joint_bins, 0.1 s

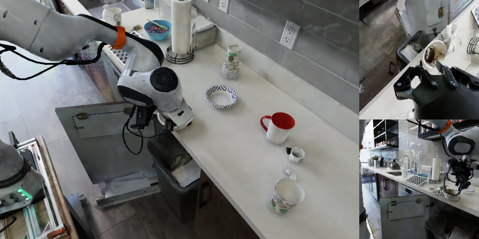R joints -2 11 -22 -120 39 130 -12, 575 -159 125, 26 34 -91, 55 72 42, 50. Camera 249 -712 832, 37 56 -74, 84 -54 1

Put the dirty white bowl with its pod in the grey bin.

128 133 130 127 134 133 124 145
